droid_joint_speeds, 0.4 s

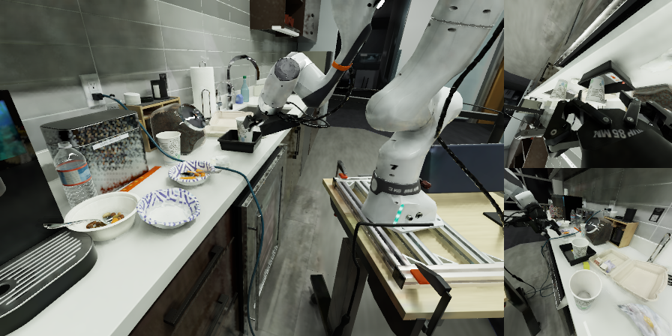R joints -74 -16 40 -152 -87 159 110, 389 -318 117, 18 -72 -67, 91 38 -15, 88. Camera 426 613 377, -1 -90 -43, -100 1 0

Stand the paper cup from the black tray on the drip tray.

[0.00, 0.35, 0.11, 0.17, -0.28, -0.46, 0.47, 0.00]
